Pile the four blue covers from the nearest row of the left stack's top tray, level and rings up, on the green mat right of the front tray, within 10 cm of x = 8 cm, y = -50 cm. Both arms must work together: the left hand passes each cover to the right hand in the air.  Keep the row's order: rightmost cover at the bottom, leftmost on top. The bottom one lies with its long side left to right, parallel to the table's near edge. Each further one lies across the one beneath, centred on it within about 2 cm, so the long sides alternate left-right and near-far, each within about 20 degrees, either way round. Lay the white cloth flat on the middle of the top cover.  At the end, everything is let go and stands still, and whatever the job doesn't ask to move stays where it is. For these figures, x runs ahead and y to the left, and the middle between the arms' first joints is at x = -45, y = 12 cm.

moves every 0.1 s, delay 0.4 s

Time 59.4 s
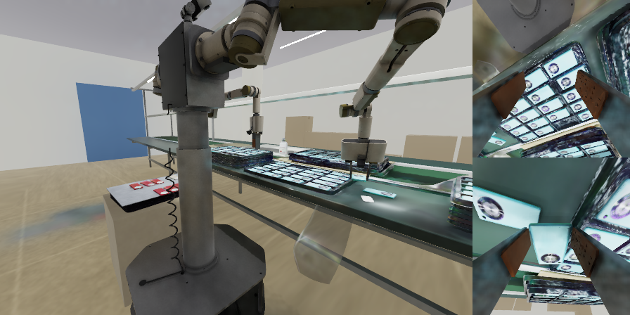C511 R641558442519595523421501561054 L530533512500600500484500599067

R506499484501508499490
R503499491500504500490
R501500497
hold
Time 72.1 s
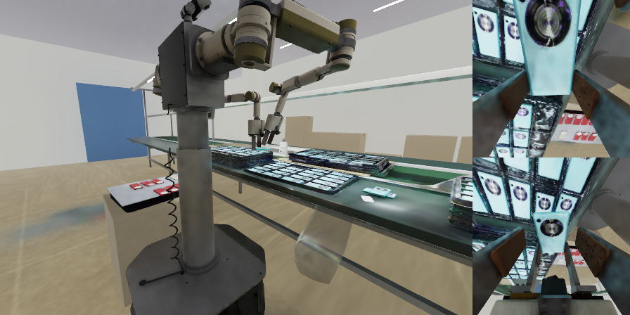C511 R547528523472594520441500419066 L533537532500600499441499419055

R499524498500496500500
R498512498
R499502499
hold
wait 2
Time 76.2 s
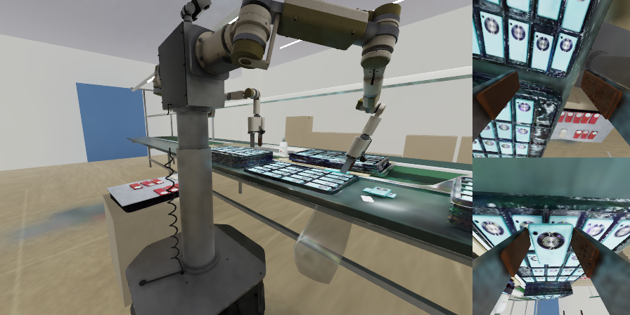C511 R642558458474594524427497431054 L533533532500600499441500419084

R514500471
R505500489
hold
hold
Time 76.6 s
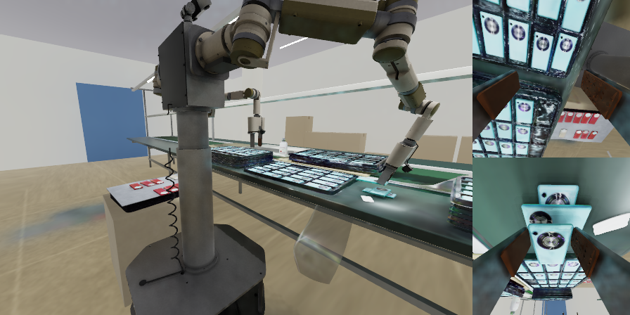C511 R657559429479594527422500437054 L533533532500600499441500419084

hold
hold
R500507500
R500520500
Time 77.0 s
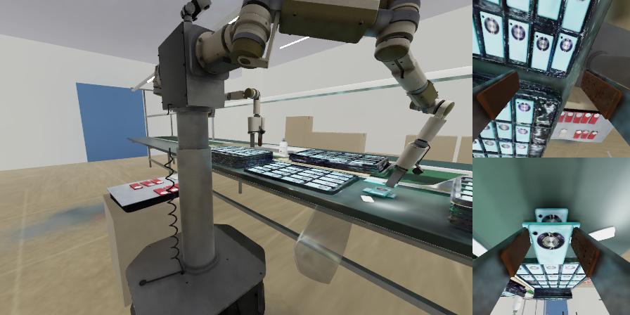C511 R658559427479594527422500437054 L533533532500600499441500419084

R499523500
R499511501
R499502501
hold
hold
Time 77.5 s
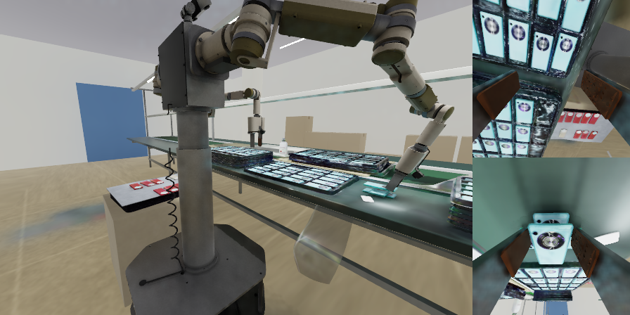C511 R658565426478594527422500437054 L533533532500600499441500419084

hold
hold
R500500500500500500514
R500499500500500500513
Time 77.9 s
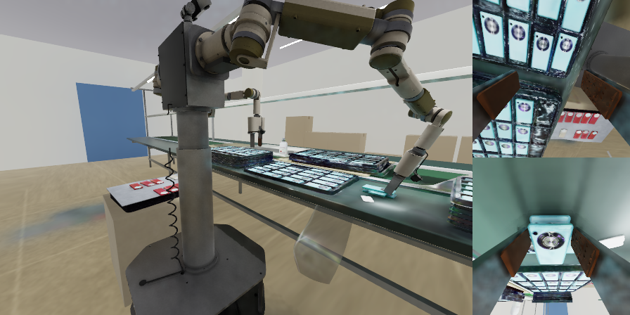C511 R658566427478594527422500437054 L533533532500600499441500419084

R500493500
R500488500
R501485500
R501486500
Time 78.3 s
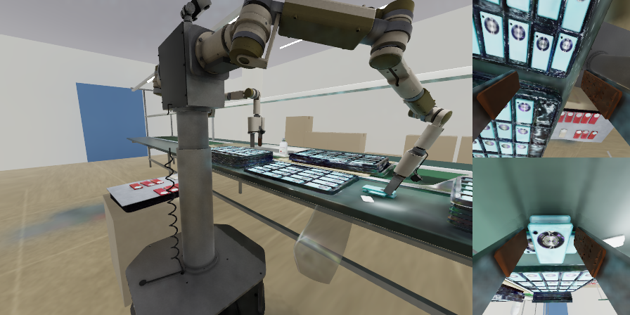C511 R658566427478594527422500437067 L533533532500600499441500419084

R501489499
R501494499
hold
hold
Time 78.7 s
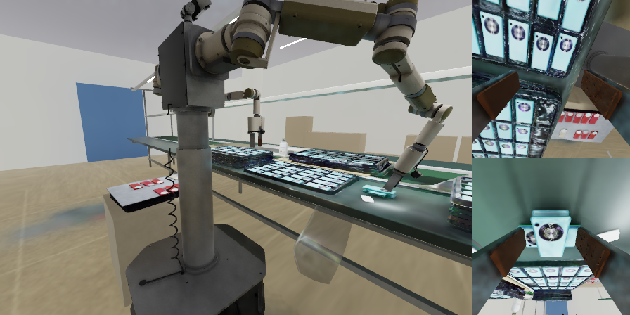C511 R658561427478594527422500437067 L533533532500600499441500419084

hold
L498502505500499501500
L492506520498496503500
L484511538495491506500
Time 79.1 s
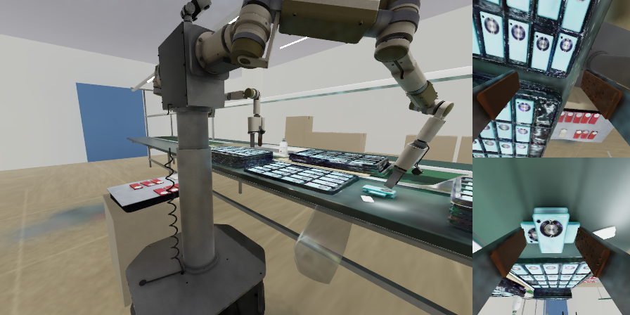C511 R658560427478594527422500437067 L533533532500600499441500419084

L474514555493486509500
L465516567491483510500
L454517576488480510500
L446515580486477509500
L437512583484474508500
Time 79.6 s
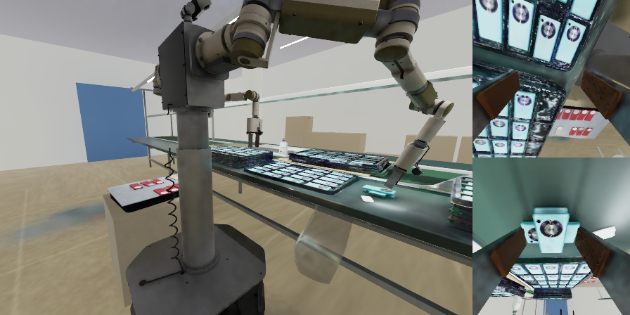C511 R658560427478594527422500437067 L527536547492599493451490413084

L431507582483472506500
L427502578483470503500
L425497574485469500500
L423492570486470497500
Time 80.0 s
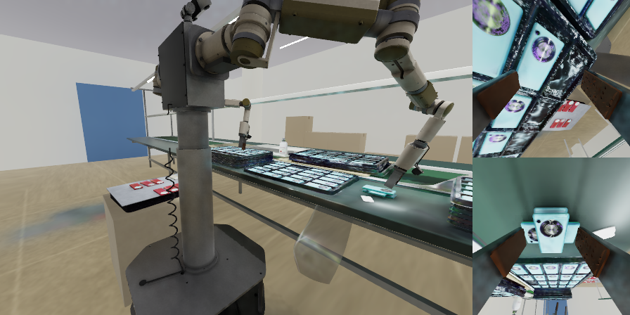C511 R658560427478594527422500437067 L505543579485594468484466408084

L426488564488471494500
L427485559491472493500
L432482551494474493500
L438482544496477494500
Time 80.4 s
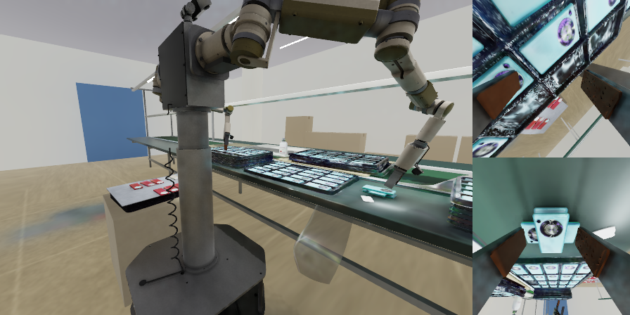C511 R658560427478594527422500437067 L474541610504582443522443420084

L448484535498482494500
L461487526499487495500
L477492515499492497500
L491498506500497499500
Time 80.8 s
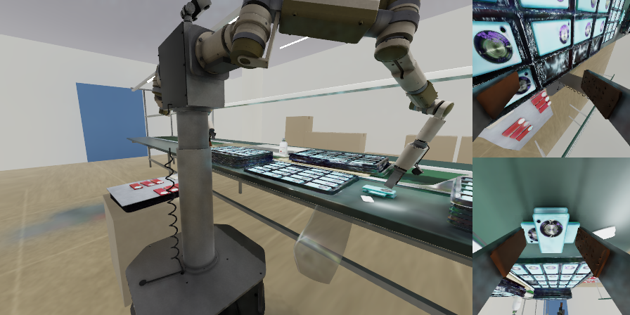C511 R658560427478594527422500437067 L446534632535573442542432440084

L498500501
hold
hold
hold
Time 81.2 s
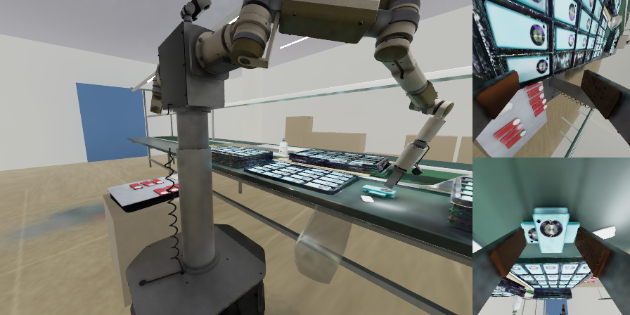C511 R658560427478594527422500437067 L435531640546571446546429446084

L501510500
L501531501
L501536500
L500518499
L500504499
hold
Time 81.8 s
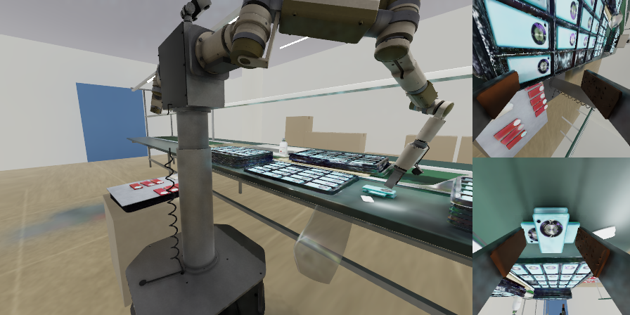C511 R658560427478594527422500437067 L435536640546571446545429446084

hold
hold
L499503497
L498506494
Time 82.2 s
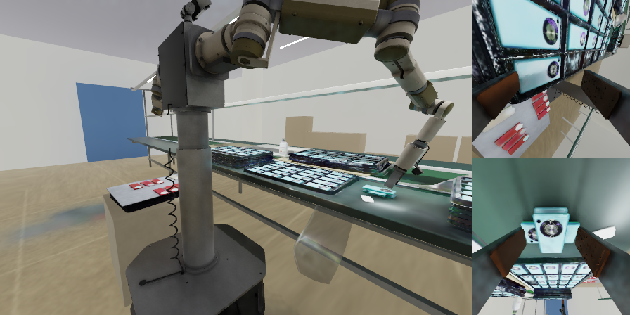C511 R658560427478594527422500437067 L435541639546571446546429446084

L500506495
L502504496
L503501496
L503500496
L502500497
hold
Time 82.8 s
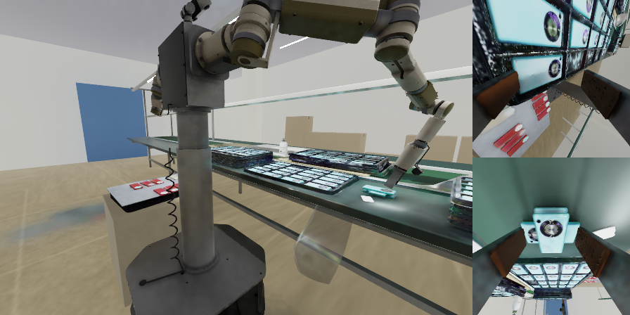C511 R658560427478594527422500437067 L435543638546571446546429446084

L500496500
L499492501
L501497502507499505500
L503503503512499509500
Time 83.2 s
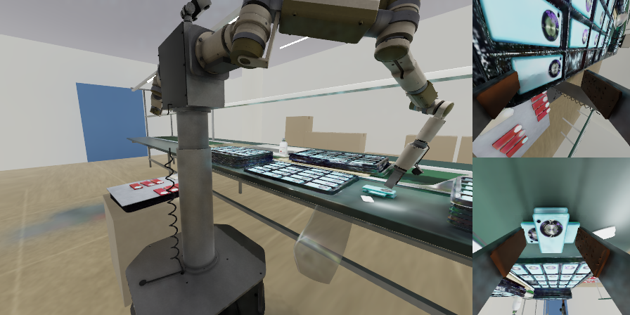C511 R658560427478594527422500437067 L436543637546571446546429446084

L501501500508501506500
L501501501508501505500
L503502502509500507500
L503501501508500507500
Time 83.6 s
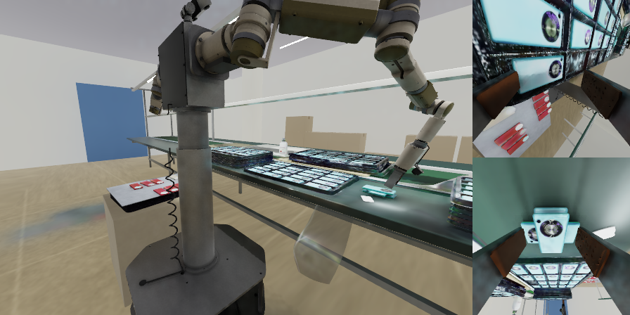C511 R658560427478594527422500437067 L437543637541578453551438441084

L502502501508501506500
L502502501508501506500
L502502500507500506500
L502502501507500505500
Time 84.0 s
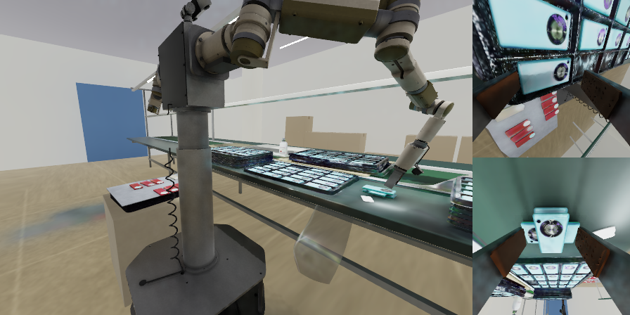C511 R658560427478594527422500437067 L438544637533587462556450434084

L502501501506501504500
L501501500505501504500
L502501500505500504500
L502501501506500504500
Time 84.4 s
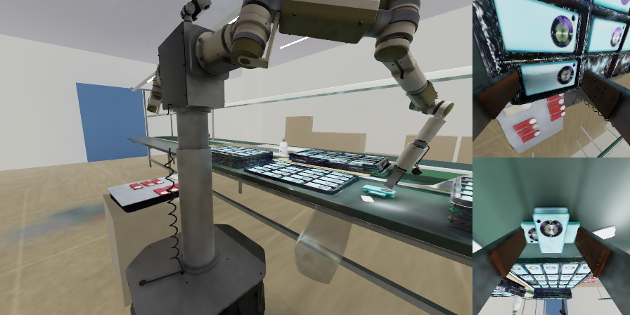C511 R658560427478594527422500437067 L438545638525593473560463429084

L502501501506500504500
L501501500503500503500
L501501500503501503500
L501502501505500504500
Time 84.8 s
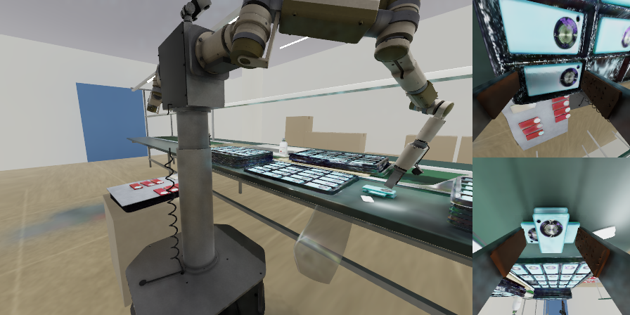C511 R658560427478594527422500437067 L439546639519596481562473426084

L502502501506500504500
L502501500505501504500
L502501500505501504500
L501501500504500503500
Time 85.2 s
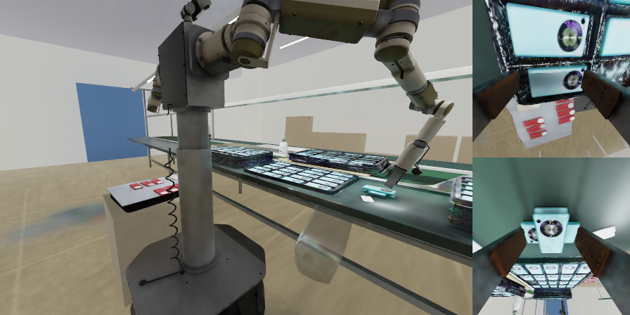C511 R658560427478594527422500437067 L439546640514598488563482425084

hold
hold
hold
hold
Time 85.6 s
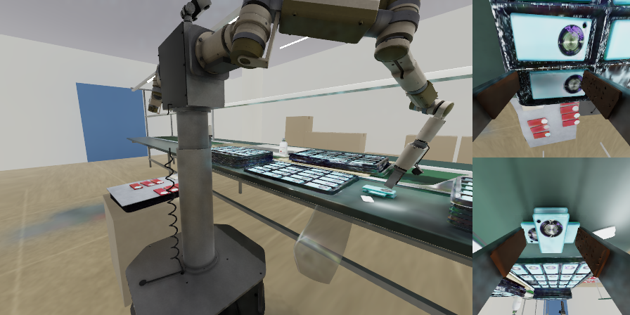C511 R658560427478594527422500437067 L440546640509600495563491423084

L498503497499500500500
L493509490497500500500
L492510488497499501500
L495505494
L499501499
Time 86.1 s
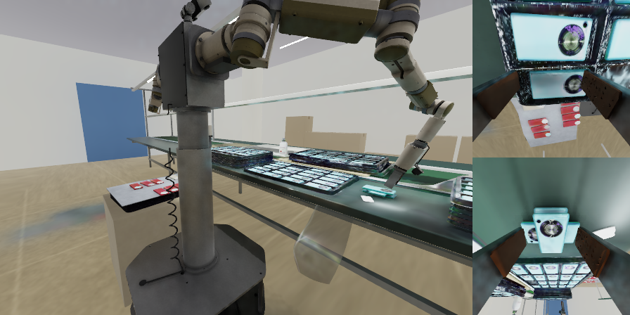C511 R658560427478594527422500437067 L440546639508600495563491423084

hold
hold
hold
L498503498
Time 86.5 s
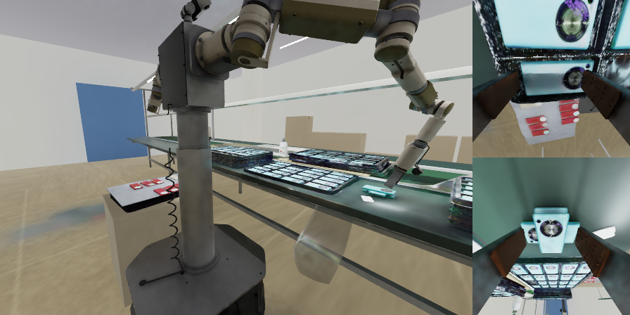C511 R658560427478594527422500437067 L438549636507599492564489424084

L496507495
L495507495499499500500
L496506496
L500503495
L504500494499498500500
L503500496
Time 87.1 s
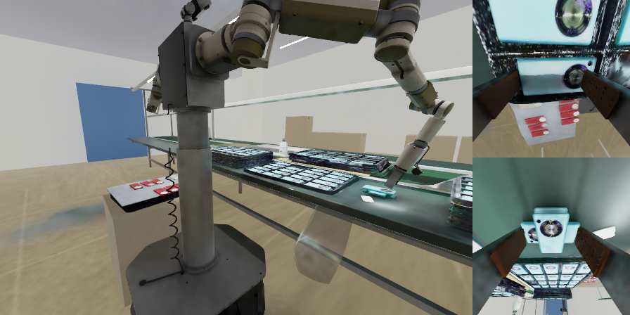C511 R658560427478594527422500437067 L437551635507599492564489424084

L501499498
L501495499500498499500
L501492499501497499500
L501491498501496499500
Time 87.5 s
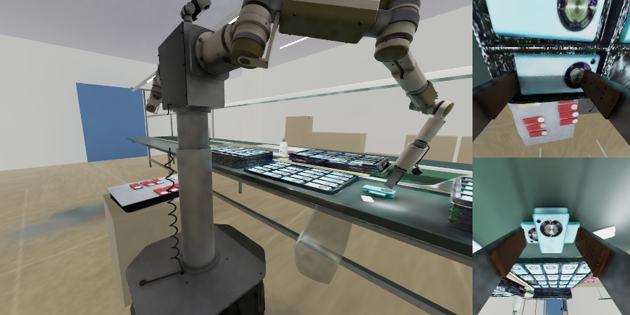C511 R658560427478594527422500437067 L437552634508599492566489426084

L502488499501496498500
L501488498500494498500
L501488497500491498500
L500489496500491499500
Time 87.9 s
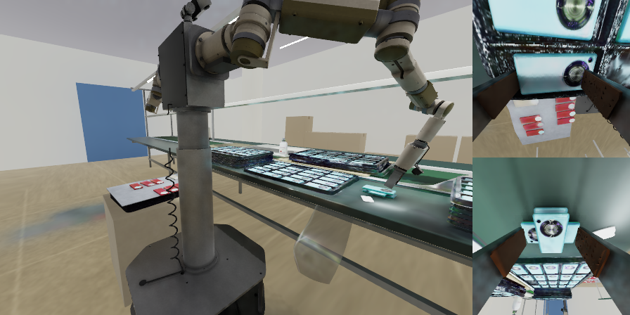C511 R658560427478594527422500437067 L437550632509599492569488428084

L498490496500490499500
L497494496499490500500
L497497496499491500500
L497500497499491501500
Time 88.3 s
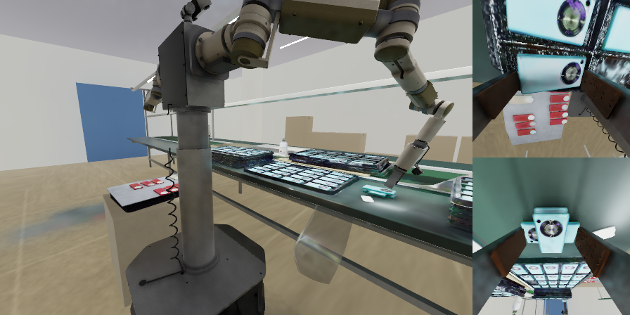C511 R658560427478594527422500437067 L437544631512599493576486437084

L496502497498491502500
L497505499499495500500
L497508500500498498500
L497508500500498498500
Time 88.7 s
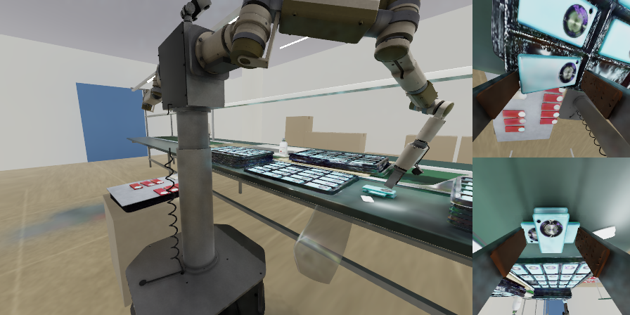C511 R658560427478594527422500437067 L436543630513599494585486449084

L496507500
L498505500
L498503502
L497502504
